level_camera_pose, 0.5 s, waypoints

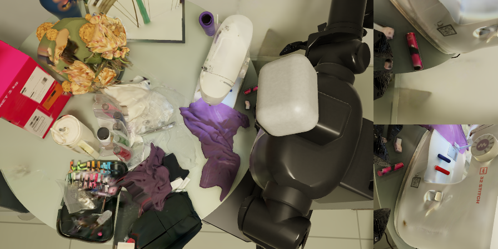R 384 1080 586, -77 64 0, 0 0 100, 59. L 322 1228 454, -2 45 89, 100 0 2, 15. Camera 1258, 0 96 28, 100 0 0
R596770396423564500500500600059 L580807363498545589600500502015

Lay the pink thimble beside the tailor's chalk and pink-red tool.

R596770396423564500500500600060 L580810364498550587600500502000
